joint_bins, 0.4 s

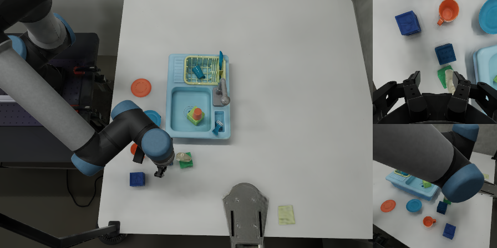R joints -225 -62 103 -131 -90 149, 516 -322 189, -1 0 -100, 23 97 0, 56. Camera 594 -456 1095, -1 29 -96, 100 2 0

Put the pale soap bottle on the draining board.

145 144 109 131 128 145 169
